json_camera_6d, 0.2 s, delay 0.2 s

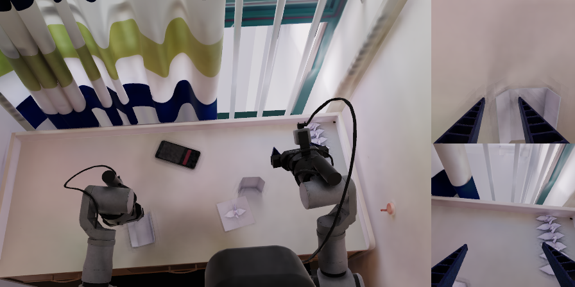R 235 7 1153, -16 -45 88, 98 -19 8, 103. L -286 257 1229, -1 35 94, 97 -22 10, 49. Camera 1228, -1 -45 -89
{"right": {"position": [0.235, 0.007, 1.153], "rotation": [-0.131, -0.874, -0.467, 0.979, -0.188, 0.078], "gripper": 0.103}, "left": {"position": [-0.286, 0.257, 1.229], "rotation": [-0.246, -0.908, 0.339, 0.969, -0.225, 0.100], "gripper": 0.049}}

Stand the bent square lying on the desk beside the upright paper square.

{"right": {"position": [0.235, 0.007, 1.153], "rotation": [-0.131, -0.874, -0.467, 0.979, -0.188, 0.078], "gripper": 0.103}, "left": {"position": [-0.281, 0.255, 1.229], "rotation": [-0.286, -0.898, 0.334, 0.958, -0.261, 0.118], "gripper": 0.013}}
